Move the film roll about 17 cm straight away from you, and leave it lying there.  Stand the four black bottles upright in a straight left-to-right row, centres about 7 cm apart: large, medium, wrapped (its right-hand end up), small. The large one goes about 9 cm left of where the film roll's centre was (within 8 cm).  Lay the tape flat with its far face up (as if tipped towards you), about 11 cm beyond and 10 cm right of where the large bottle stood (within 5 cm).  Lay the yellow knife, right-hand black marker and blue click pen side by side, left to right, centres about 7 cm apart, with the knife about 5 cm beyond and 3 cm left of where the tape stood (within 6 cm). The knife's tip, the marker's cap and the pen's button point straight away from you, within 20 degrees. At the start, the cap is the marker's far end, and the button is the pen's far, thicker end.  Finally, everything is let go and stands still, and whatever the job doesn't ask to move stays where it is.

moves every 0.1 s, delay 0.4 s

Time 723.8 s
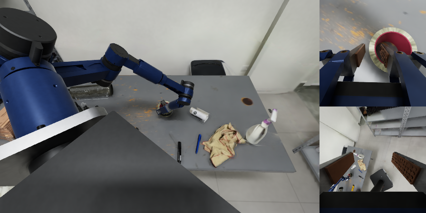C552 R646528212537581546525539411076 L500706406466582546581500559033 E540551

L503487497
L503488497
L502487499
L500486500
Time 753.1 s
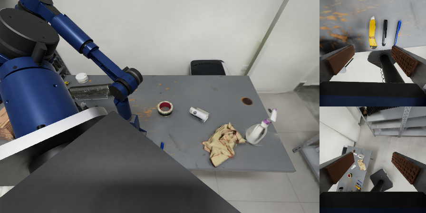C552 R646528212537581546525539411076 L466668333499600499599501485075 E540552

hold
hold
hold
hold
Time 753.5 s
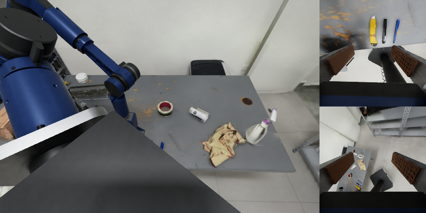C552 R646528212537581546525539411076 L466666332500600499599500485075 E540552

hold
hold
hold
hold
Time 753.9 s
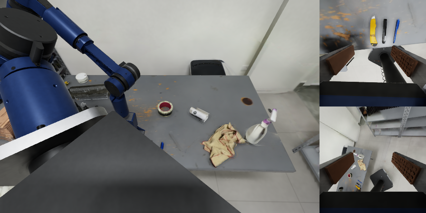C552 R646528212537581546525539411076 L466666332500600499599500485075 E540552

hold
hold
hold
hold
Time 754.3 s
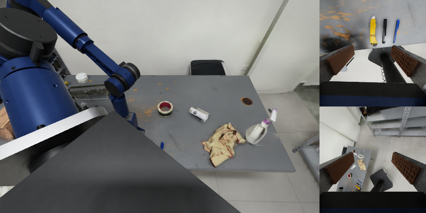C552 R646528212537581546525539411076 L466666332500600499599500485075 E540552

done
